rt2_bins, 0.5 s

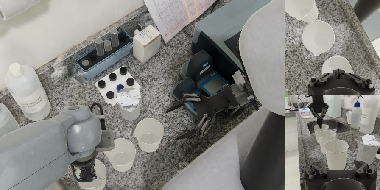R 269 -89 85, 31 84 -44, 94 -35 -1, 89. L 291 176 82, -1 -1 -100, -87 49 0, 2. Camera -8 238 1016, 38 -30 -87, -62 -79 0

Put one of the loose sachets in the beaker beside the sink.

0 128 128 128 128 128 128 0 128 128 115 129 128 132 255
